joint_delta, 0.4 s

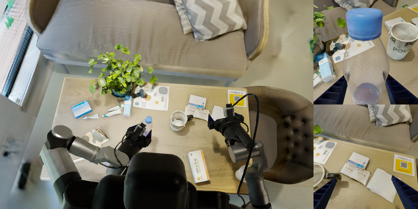R joints 2 -49 -13 -127 -51 60 -86, 436 -319 252, 78 21 -59, 28 -96 2, 103. L joints -62 51 -99 -135 -17 78 -5, 355 47 176, 78 -34 -53, -45 -89 -9, 63. Camera 56 -25 1334, 35 2 -94, 7 -100 1

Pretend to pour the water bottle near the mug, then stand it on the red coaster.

R500500500500500500500501 L677509468613143459359460
